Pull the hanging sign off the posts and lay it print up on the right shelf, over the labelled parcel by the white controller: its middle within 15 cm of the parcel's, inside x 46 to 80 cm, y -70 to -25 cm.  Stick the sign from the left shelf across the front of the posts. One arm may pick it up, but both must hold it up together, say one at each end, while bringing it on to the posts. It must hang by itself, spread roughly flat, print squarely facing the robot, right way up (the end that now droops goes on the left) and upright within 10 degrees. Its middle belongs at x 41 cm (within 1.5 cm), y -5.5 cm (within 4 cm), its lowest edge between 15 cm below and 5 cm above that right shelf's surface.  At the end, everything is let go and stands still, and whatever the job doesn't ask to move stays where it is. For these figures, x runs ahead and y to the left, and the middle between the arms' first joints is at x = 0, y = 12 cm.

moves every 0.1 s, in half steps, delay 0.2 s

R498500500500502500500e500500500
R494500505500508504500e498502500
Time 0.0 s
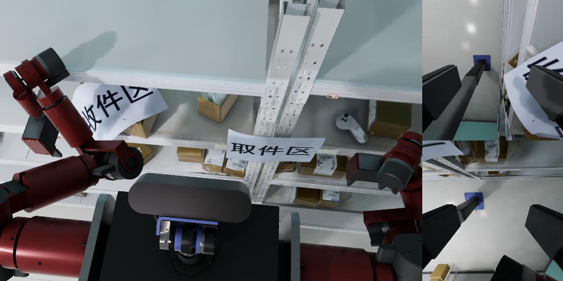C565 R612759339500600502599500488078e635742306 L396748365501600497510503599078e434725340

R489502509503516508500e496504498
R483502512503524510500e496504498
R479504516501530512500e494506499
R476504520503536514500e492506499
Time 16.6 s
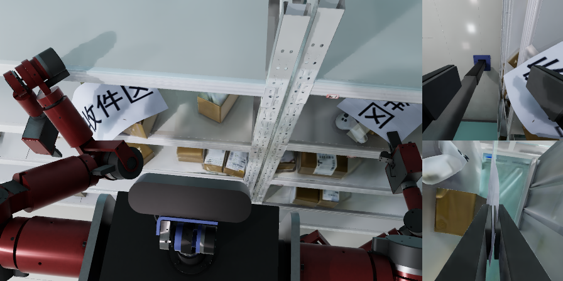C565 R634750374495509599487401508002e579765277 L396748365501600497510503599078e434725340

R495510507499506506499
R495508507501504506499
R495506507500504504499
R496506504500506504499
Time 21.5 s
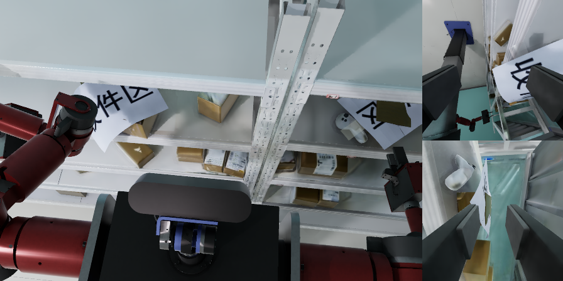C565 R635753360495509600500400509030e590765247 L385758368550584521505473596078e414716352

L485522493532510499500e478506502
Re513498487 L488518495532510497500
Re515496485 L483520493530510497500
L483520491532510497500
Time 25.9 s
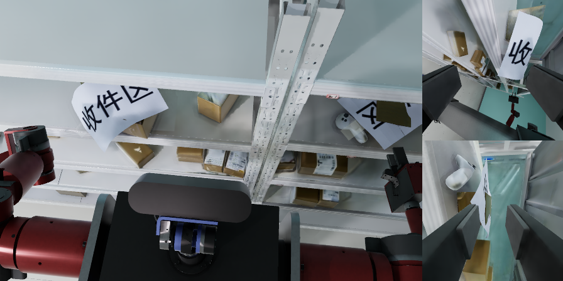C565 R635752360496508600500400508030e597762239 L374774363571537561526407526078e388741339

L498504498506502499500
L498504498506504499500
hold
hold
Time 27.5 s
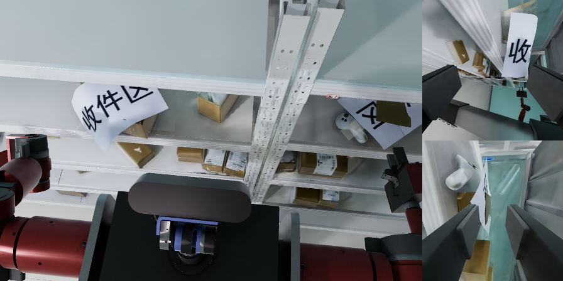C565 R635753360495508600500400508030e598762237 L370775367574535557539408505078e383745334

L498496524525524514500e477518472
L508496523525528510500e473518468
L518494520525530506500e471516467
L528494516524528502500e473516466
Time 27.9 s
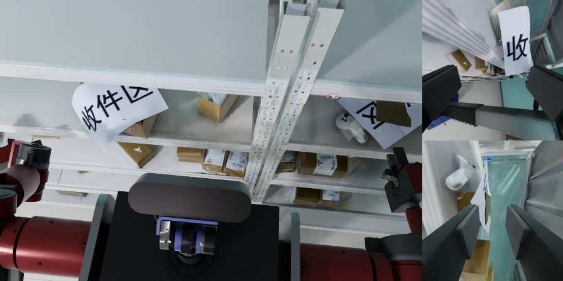C565 R635753360495508600500400508030e598762237 L370774373581531549547414478078e378748328

L535494511522528496500e473514466
L543496504519528490500e471512465
L548496498517526486500e471512465
L551498491514522481500e473510464
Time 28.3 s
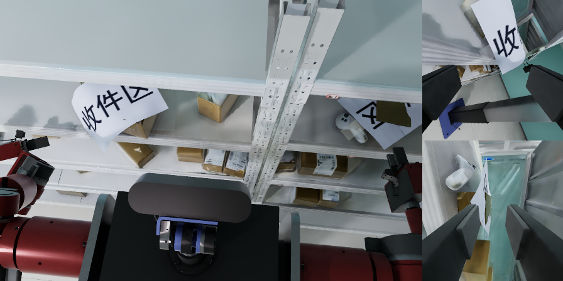C565 R635753360495508600500400508030e598762237 L377772376591521536537420453078e372751321

L551500487510518477500e473508464
L547500484504516476500e471506467
L542502480498512474500e473504468
L538506480493506472500e477504470
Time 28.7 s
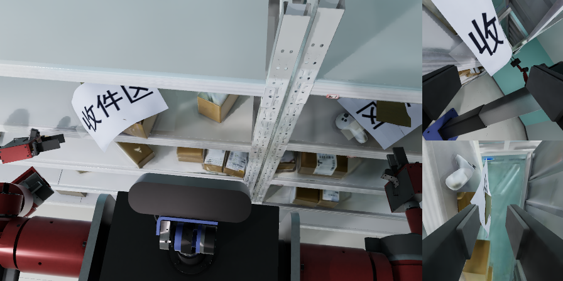C565 R635753360495508600500400508030e598762237 L388770375597502523515421441078e366753313

L535508483491502473500e477502472
L527512484488500475500e478502474
L521518484486496477500e480500478
L515522489484494479500e482500478
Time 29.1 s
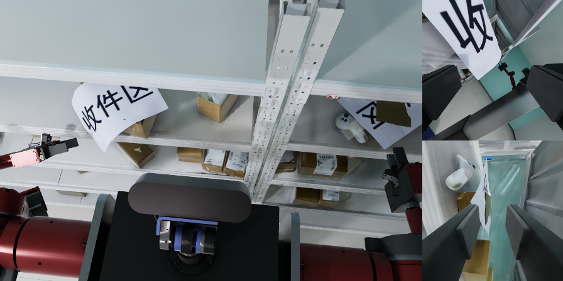C565 R635753360495508600500400508030e598762237 L396771372596482522497416446078e361754307

L511526489482492482500e484500481
L505526491483490486500e488500481
L503526490483492488500e489500485
L501524492485492489500e491500489
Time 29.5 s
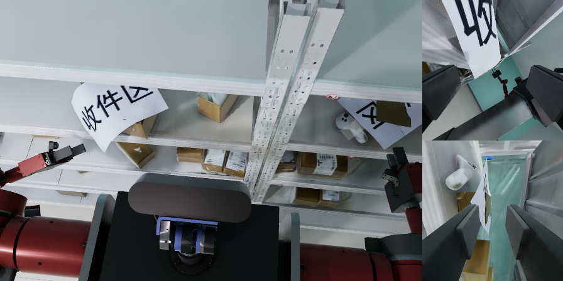C565 R635753360495508600500400508030e598762237 L398776370591472531488411455078e358754303

L499522494489494493500e493500493
L500516496492496497500e495500494
L500508500494496499500e497500492
L500504498e498500498
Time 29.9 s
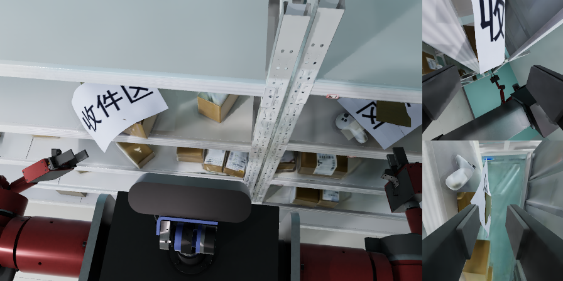C565 R635753360495508600500400508030e598762237 L398780369588470538485409462078e356754301

hold
hold
hold
hold
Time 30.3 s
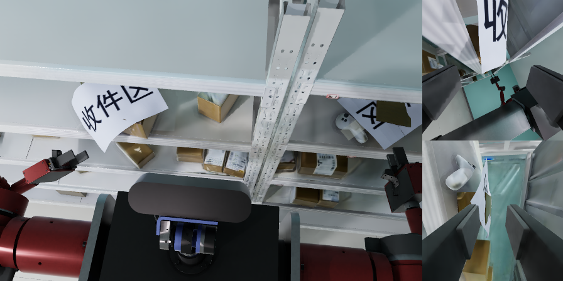C565 R635753360495508600500400508030e598762237 L399781369587470539485408463078e356754300

L509496505
L519490510502500500500
L519490508
L519492510
L523492512502500502500
L523490510
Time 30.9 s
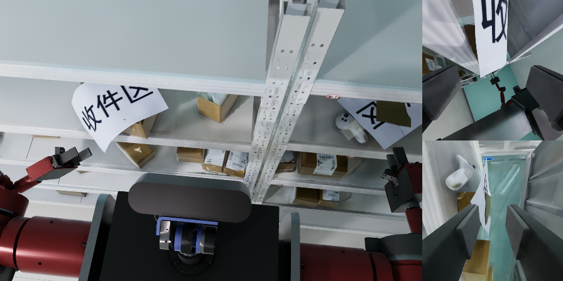C565 R635753360495508600500400508030e598762237 L402779371587470539486409462078e357755298

L521490510
L521492510502500500500
L517494507
L514494505
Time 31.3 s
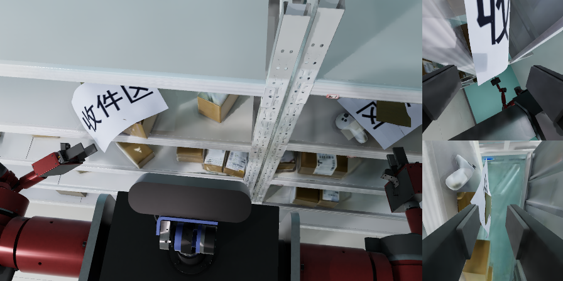C565 R635753360495508600500400508030e598762237 L407777374587470539487409461078e358756297

L515494507
L515494507
L514494505
L512496503
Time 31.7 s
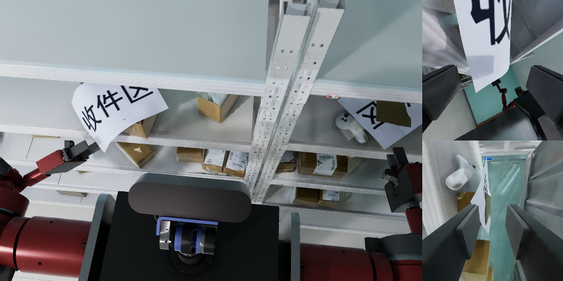C565 R635753360495508600500400508030e598762237 L410776375587470539487409460078e359756297

L510496503
L511496505
L510498503
L508498503
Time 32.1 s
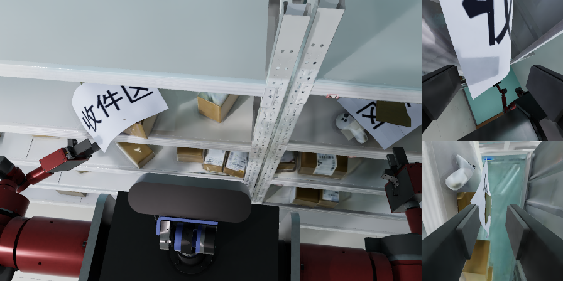C565 R635753360495508600500400508030e598762237 L412775376587470539487409460078e360757296

L506498503
L506498501
L506498501
L506498501
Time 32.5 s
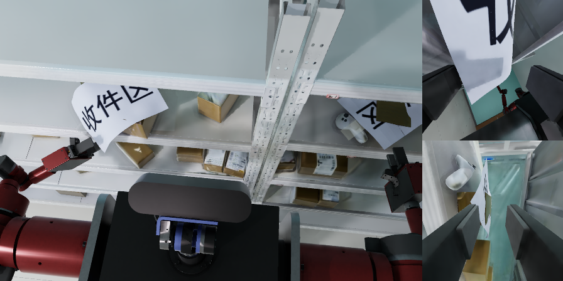C565 R635753360495508600500400508030e598762237 L414775377587470539487409460078e360757296

L504498502
L504498502
L504498502
L504498502
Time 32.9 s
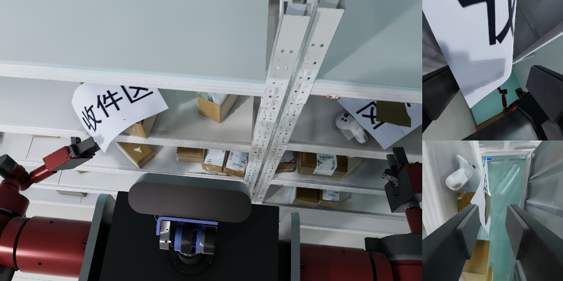C565 R635753360495508600500400508030e598762237 L415774377587470539487409460078e361757296

L504498502
L504498502
L506498501
L506498501
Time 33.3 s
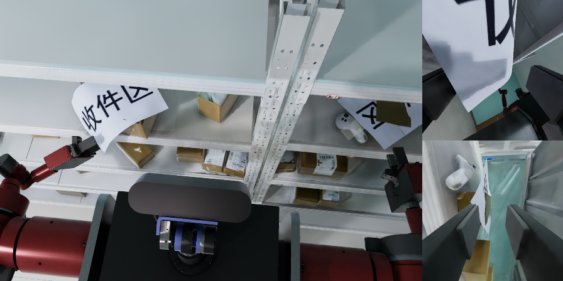C565 R635753360495508600500400508030e598762237 L416774378587470539487409460078e361757296

L504500502
L504500502
L504498502
hold
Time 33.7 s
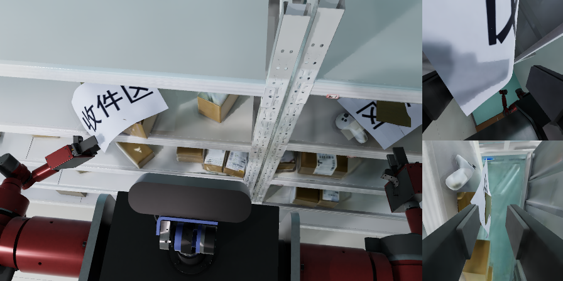C565 R635753360495508600500400508030e598762237 L417774378587470539487409461078e361758296

L502500500500500500460
L500500500500500500460
L500500500500500500460
L500500500500500500460
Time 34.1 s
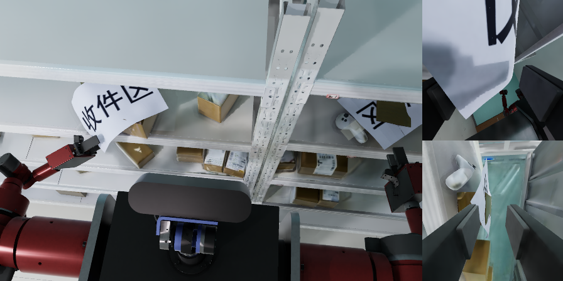C565 R635753360495508600500400508030e598762237 L417774378587470539487409460042e361758296

L500500500500500500472
L500500500500500500492
hold
hold
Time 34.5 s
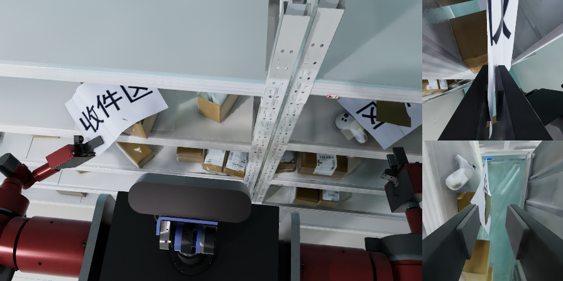C565 R635753360495508600500400508030e598762237 L417774378587470539487409460003e361758296

hold
hold
hold
hold
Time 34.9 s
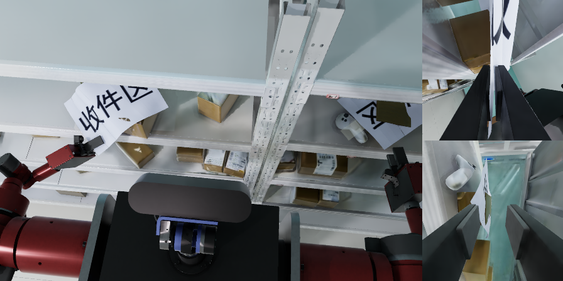C565 R635753360495508600500400508030e599761237 L417774378587470539487409460003e361758296

hold
R498502498504496498520 L496488496502502502499
R496502496505492493520 L493478493504502504499
R500502496502496496500 L495488494
R500502496504496496500 L493488495502500504499
R495504494507494493500 L491478493504502504499
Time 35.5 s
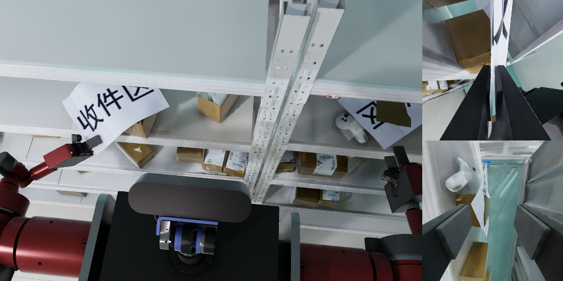C565 R635753360492506600497400506050e600761236 L416771377588471537488410459003e359757294

R497506494505494493500 L489476491504502504499
R497504494505494493500e515496493 L489476493505500506499
R498502496507494491500e514496495 L491478491505502506499
R500504496504496496500 L493486493
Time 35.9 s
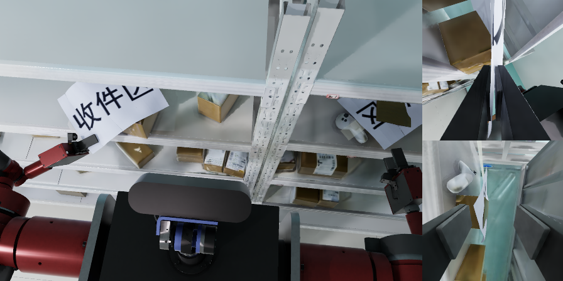C565 R633753359487501599492400500050e602761235 L414766376589473536490411456002e356756292

R500504496504496496500 L491486493504502504499
R495504494505492491500 L489480491507502505499
R495502494507492491500 L487478491507502505499
R498502496507492491500 L487480489505502506499
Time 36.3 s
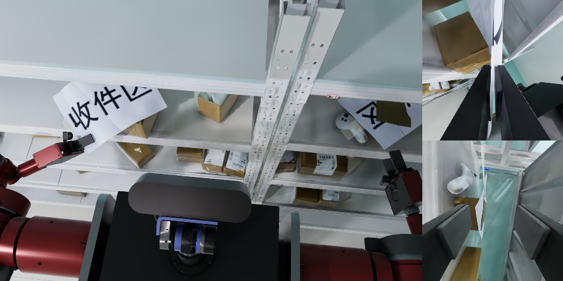C565 R632754358482498598487401496050e603761235 L412762374591474533492412453002e353754290

R498504496507492493500 L489480489505502506499
R500502496506496495500 L491486493504502504499
R500502496505496493500 L487490491507502505499
R493504495509492491500 L483488488511502509499
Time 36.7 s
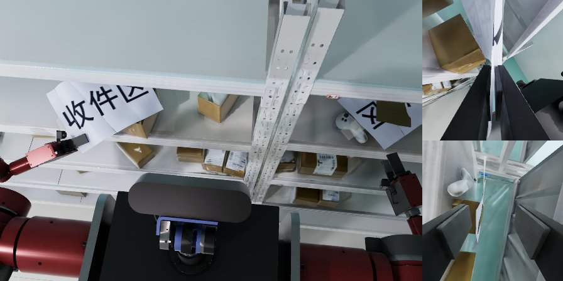C565 R632755357477495597482402490050e604762238 L410758372592476531495414450002e350752288

R495504494509490491500 L481490486511504511499
R495504494509490491500 L479490486511504511499
R500502496505494493500 L485492491507502507499
R500502496505496493500 L485496491507502507499
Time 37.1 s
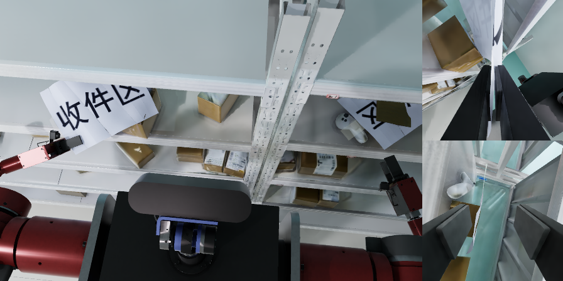C565 R630756355469490594476405482050e605763240 L406755369594481527499418443002e347749287

R493502493509492489500 L481496486511504511499
R495504492509490491500 L479494486513504511499
R497504494509490491500 L477494486513504511499
R498502498505494493500 L483496491509502509499
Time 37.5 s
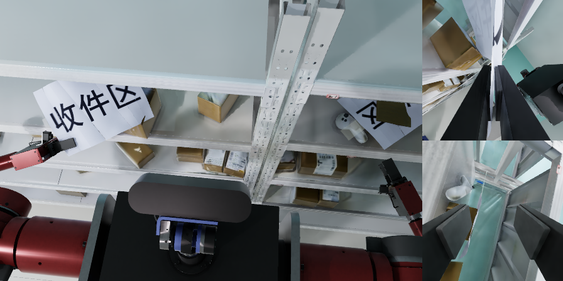C565 R629757353462487592472407475050e607763242 L402754366596485523503423436002e344747287

R498502496505494493500 L485496491507502509499
R495504492509492489500 L481496486511504511499
R495504494509492489500 L476496484513504511499
R495502494509490491500 L477494486511504511499
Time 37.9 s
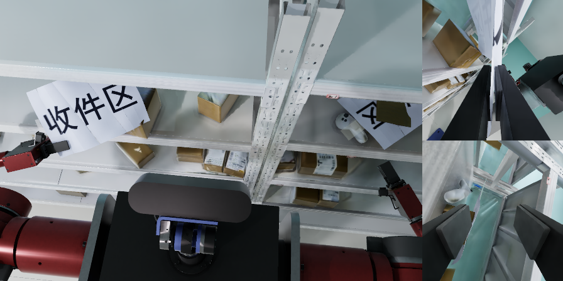C565 R627758352456484588467411468050e609764245 L398753364598491520507428430002e342745287

R498502496507494493500 L485496491507502507499
R498502498507494493500 L485496491509502507499
R493504495507490491500 L479496486513504511499
R495504494509492489500 L479496486513504513499
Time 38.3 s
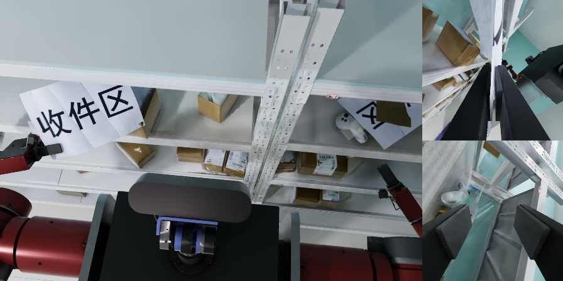C565 R626759351449482584465415460050e612764248 L394752361599496517510434425002e340742286

R493502495509492489500 L479494486511504511499
R496500496505494493500 L485496491507504507499
R494502497507492493500 L483498493509504509499
R488504495511488489500 L479496488515504513499
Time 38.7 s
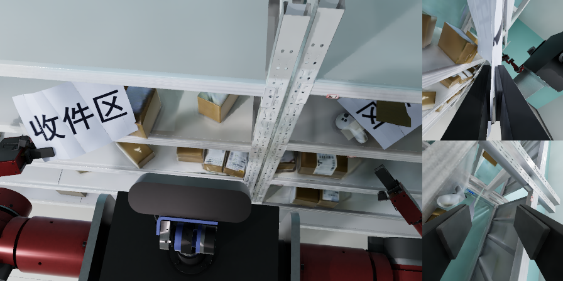C565 R625759350443481580461420454050e615764251 L390751358599503514513441420002e337740285

R488504495513488487500 L477496488517504514499
R492502497509492491500 L483498491511504511499
R490502497509490489500 L481498494513504513499
R481504494514484483500 L475498492520506518499
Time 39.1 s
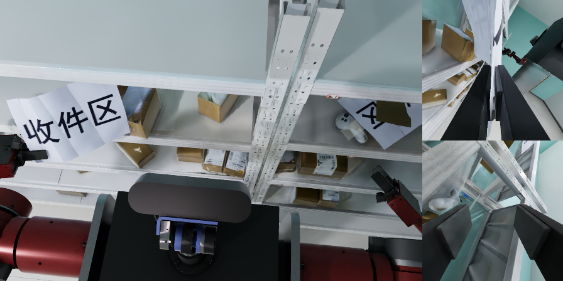C565 R622760348435480573460427444050e618764254 L386750356599510511515451414002e336737285

R486502495513488487500 L481496494515506515499
R486502495511488487500 L481496494515506515499
R479506494515482485500 L475498494520508520499
R486504497513486489500 L482498496515506515499
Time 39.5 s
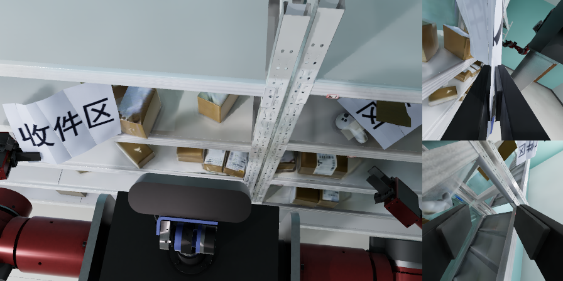C565 R618761346425481564459438433050e621763259 L381749354597521509516466407002e334735286

R488502497513488487500 L482498496517504514499
R481504494514484483500 L475498492522506518499
R486502495511488487500 L481498494515506515499
R486504495513488487500 L482498496515506515499
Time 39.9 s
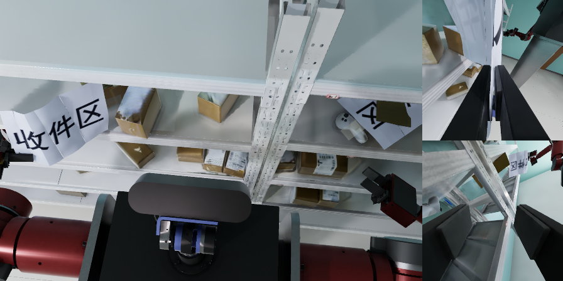C565 R614763345416484552461450422050e625762264 L376749353594533508515482403002e332733286

R479506494516484482500 L475498494520506518499
R486502497511488487500 L482498496515504515499
R486504495511488489500 L483498493515506515499
R481506492515484485500 L479498494518506516499
